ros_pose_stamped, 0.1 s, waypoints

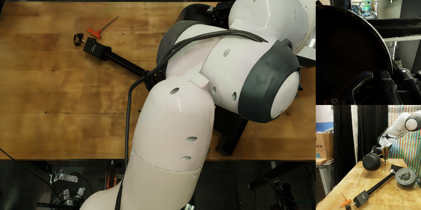R 570 -105 200, 21 97 9, 3 -10 99, 6. Camera 3 -22 817, 41 3 -91, 7 -100 0
pose: {position: {x: 0.5705, y: -0.1047, z: 0.1999}, orientation: {x: 0.088, y: 0.668, z: 0.737, w: 0.058}}
gripper: {position: 0.0062}

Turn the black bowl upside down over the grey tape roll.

pose: {position: {x: 0.5952, y: -0.1426, z: 0.1855}, orientation: {x: 0.044, y: 0.609, z: 0.790, w: 0.058}}
gripper: {position: 0.0000}
